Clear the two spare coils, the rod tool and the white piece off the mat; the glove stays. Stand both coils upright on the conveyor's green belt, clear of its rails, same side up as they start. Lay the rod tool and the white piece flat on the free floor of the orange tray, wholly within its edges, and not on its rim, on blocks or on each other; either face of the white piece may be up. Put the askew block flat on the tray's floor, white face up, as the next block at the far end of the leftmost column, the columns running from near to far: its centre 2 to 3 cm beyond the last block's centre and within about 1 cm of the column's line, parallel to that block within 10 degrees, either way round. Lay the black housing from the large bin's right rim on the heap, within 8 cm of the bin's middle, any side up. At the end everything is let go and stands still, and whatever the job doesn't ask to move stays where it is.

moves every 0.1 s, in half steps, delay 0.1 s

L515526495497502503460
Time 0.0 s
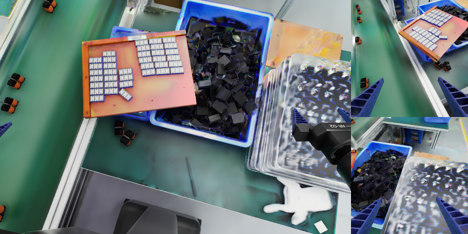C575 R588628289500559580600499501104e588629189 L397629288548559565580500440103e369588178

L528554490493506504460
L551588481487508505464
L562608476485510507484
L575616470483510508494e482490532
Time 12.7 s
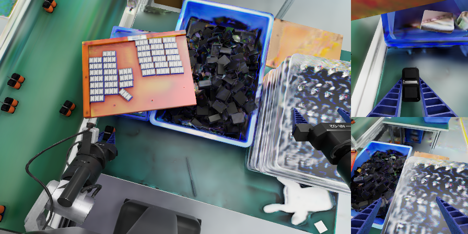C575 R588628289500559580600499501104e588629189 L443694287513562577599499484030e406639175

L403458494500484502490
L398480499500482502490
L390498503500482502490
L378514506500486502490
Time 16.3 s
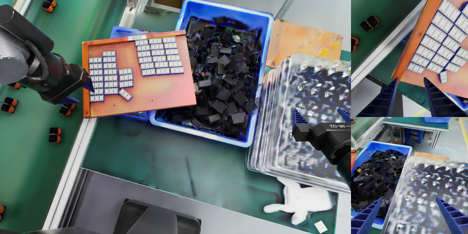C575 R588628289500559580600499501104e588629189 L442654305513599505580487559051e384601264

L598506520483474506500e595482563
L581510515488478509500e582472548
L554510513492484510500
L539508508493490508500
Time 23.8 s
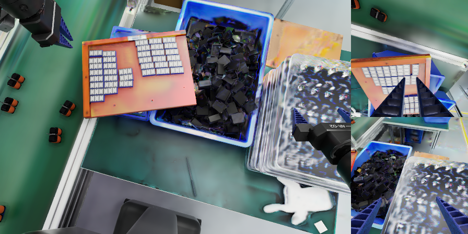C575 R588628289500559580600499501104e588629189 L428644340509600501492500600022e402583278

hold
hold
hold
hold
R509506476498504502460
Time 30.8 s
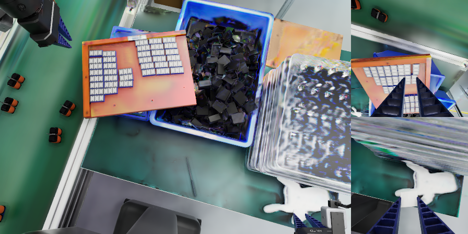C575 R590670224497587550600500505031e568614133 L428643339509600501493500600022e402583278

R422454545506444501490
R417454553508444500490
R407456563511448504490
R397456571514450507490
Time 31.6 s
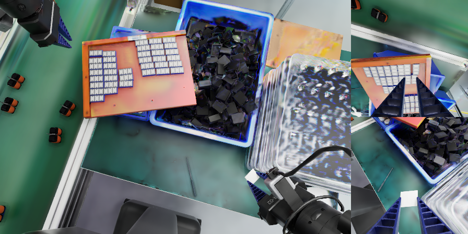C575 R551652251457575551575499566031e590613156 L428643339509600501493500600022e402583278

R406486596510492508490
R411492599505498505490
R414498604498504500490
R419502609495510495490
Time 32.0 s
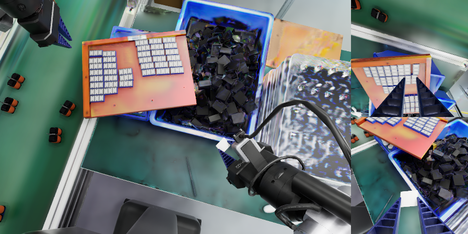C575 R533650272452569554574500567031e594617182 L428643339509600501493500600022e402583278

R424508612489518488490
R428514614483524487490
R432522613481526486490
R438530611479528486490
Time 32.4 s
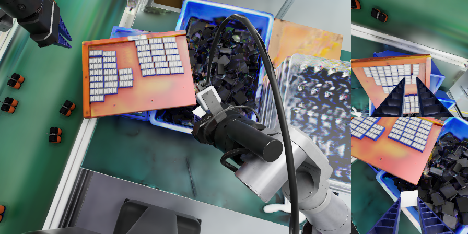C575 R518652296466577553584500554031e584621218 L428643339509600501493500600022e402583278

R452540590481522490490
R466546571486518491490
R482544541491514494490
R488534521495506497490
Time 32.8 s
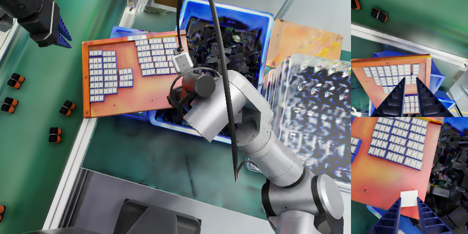C575 R509660313479585548592500540031e566619238 L428643339509600501493500600022e402583278

R498526509e495496505
R498520502e502496502
R504510501
R504504501
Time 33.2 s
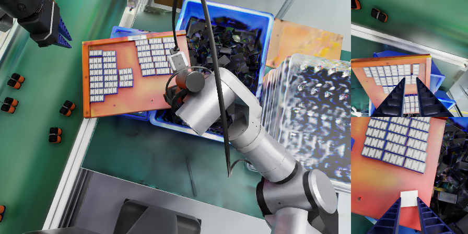C575 R508665314480586548592500539031e563619240 L428643339509600501493500600022e402583278

R504502501
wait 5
R500500500500500500514
R500500500500500500511
R500476500500500500508
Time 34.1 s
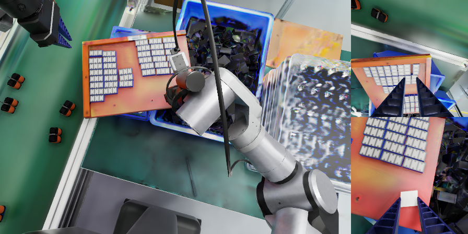C575 R508665314480586547592500539036e564618240 L428643339509600501493500600022e402583278

R500454500
R504448472498502500500
R510458443494502501500
R514488411490500500500
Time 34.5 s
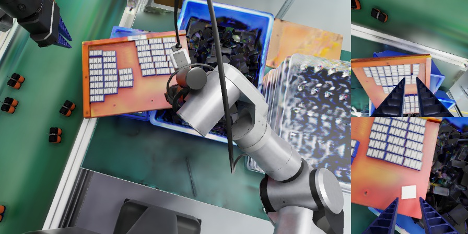C575 R509658310481587546593500537041e565616240 L428643339509600501493500600022e402583278

R516516392488502501500e552500466
R514542383485502499500e555502460
R514558383485500497500
R511568381483502497500
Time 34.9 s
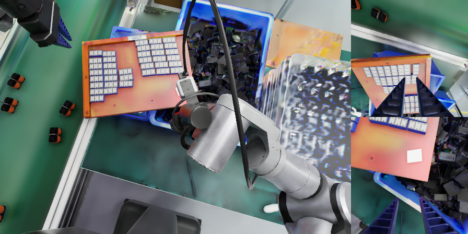C575 R513662289483591539594503535041e574616234 L428643339509600501493500600022e402583278

R512570385483504496500e534514456
R510568385482504494500e531504463
R512568383484506493500
R510572385484508491500
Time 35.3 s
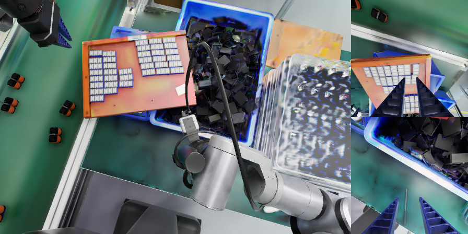C575 R516676266487595528595504530041e580620225 L428643339509600501493500600022e402583278

R510574385483510489500e504520472
R505570409486508493500e504512481
R506568431489506494500
R504556460493504495500
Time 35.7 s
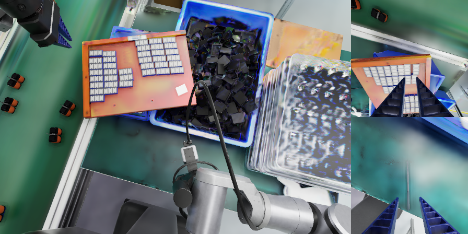C575 R518691247495598520597500522041e581624220 L428643339509600501493500600022e402583278

R499546476
R498524490e502496502
R496508493e502492508
hold
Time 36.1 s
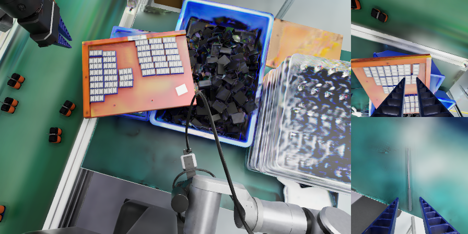C575 R518698242497598517598499521041e581626217 L428643339509600501493500600022e402583278

hold
hold
R503516495498502500487
R507530492498504500487
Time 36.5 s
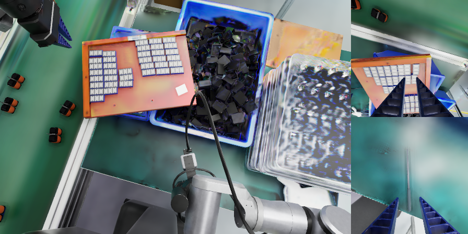C575 R518699242497598517598499521038e581626217 L428643339509600501493500600022e402583278

R509528492500502500493
R505520493
R501512496
R500510498e501494506
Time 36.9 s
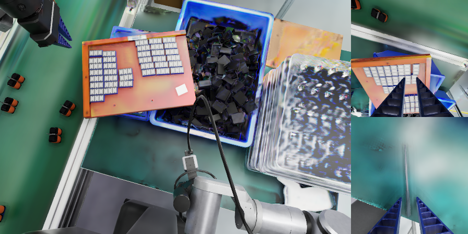C575 R519703241497598517598500520029e581627215 L428643339509600501493500600022e402583278

R500506500e502494508
hold
hold
hold
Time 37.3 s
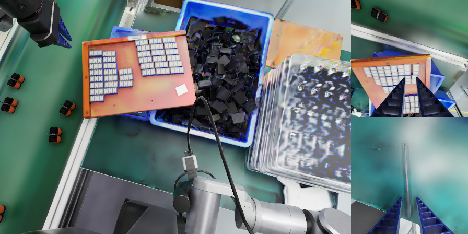C575 R519704241497598517598500520029e582626216 L428643339509600501493500600022e402583278

R502500500500500500471
R500500500500500500471
R500500500500500500485
R500500498500500500495
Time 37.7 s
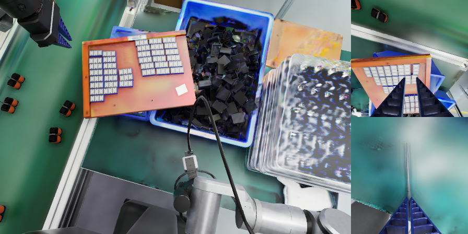C575 R519704241497598517598500520006e582626216 L428643339509600501493500600022e402583278

R500500498500500500495
R500500500500500500495
R497470505500498500495
R496442509500494500495
R482412541502478502495
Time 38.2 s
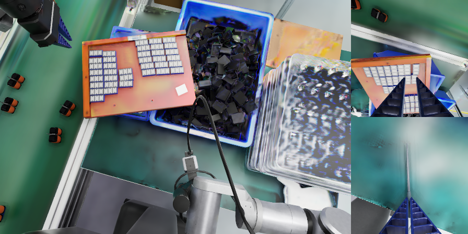C575 R519701241497599516598499521006e581625218 L428643339509600501493500600022e402583278

R474396559502464502495
R463394584507456503495
R458402591507450503495e478416578
R457406597511452506495e485414563
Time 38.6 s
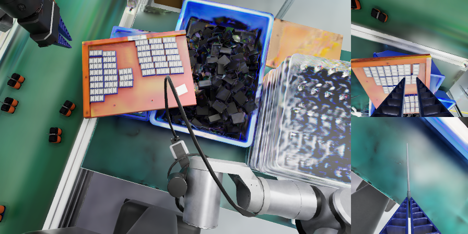C575 R514681252492599514588500548006e579614230 L428643339509600501493500600022e402583278

R458404599515452511495
R456420601510452510495
R452436610508452507495
R445456614502452502495
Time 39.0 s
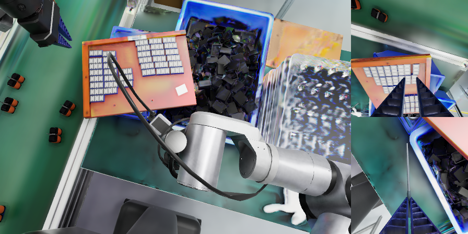C575 R505665272481597515562500578006e574601241 L428643339509600501493500600022e402583278

R444466618499452496495
R445482616496456493495
R448492611496458491495
R460510588496468493495
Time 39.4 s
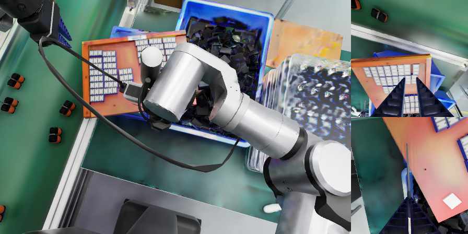C575 R493659295479598506528500596006e555594252 L428643339509600501493500600022e402583278

R472522569499478494495
R484526540499488496495
R492522520500496498495
R498518509
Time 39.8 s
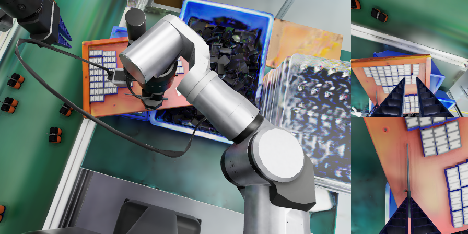C575 R487663307482598502513500599006e537592255 L428643339509600501493500600022e402583278

R497514505
R498508502
R498504500
hold
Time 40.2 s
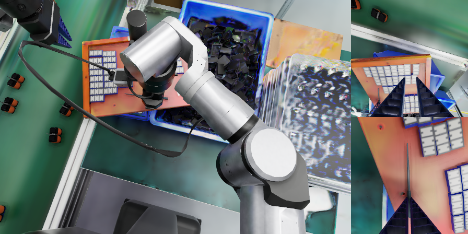C575 R487665307483598502512500599006e535593255 L428643339509600501493500600022e402583278

hold
R498500500500498500540
R498500500500498500540
R496474501500500500540
R496448501502500500523
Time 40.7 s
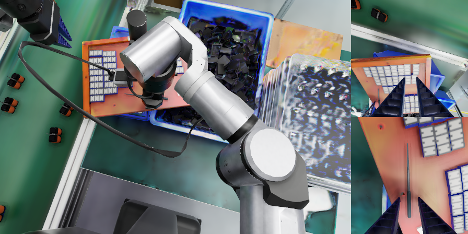C575 R487665307483599502512501599042e535592255 L428643339509600501493500600022e402583278

R522432508501512496509
R553430511498524490500
R574440513498530490500
R583452513498530490500e530456498
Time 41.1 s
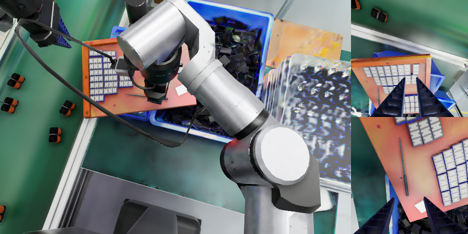C575 R494653309488599503524500597057e537586256 L428643339509600501493500600022e402583278

R593480507496526489500e542470495
R605504504497526488500
R617524493494532489500
R625532490493534485500
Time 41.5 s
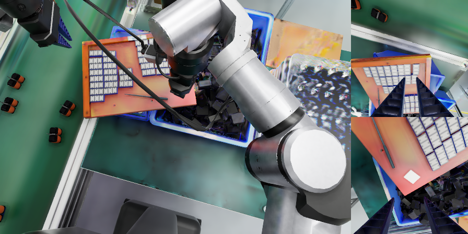C575 R514650310496600502544500590057e545582255 L428643339509600501493500600022e402583278

R627536491491534486500
R627538489489534488500
R627542489489536488500
R624544488489536488500
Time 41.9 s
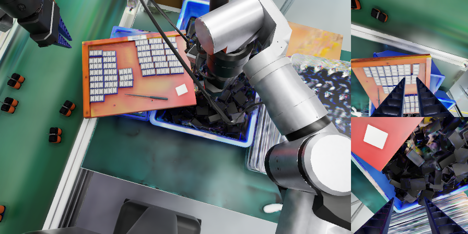C575 R540657308505600495565500576057e552585253 L428643339509600501493500600022e402583278

R606544490490532490500
R588546489491526494500
R555540490495518497500
R537532492497514497500
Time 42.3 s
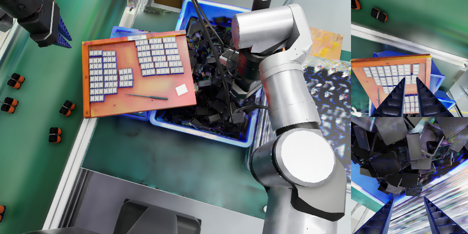C575 R560667306510599487579500562057e547590254 L428643339509600501493500600022e402583278

R514518497
R503506497
hold
hold
